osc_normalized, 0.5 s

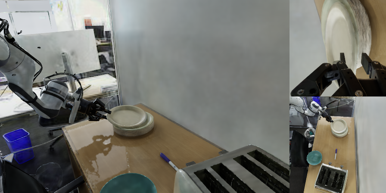R 663 382 79, 71 -54 -45, -31 35 -89, 36. Camera 263 -455 525, 58 73 -36, 77 -64 -6

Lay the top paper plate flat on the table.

[0.004, -0.002, -0.005, 0.000, 0.000, 0.000, 0.18]
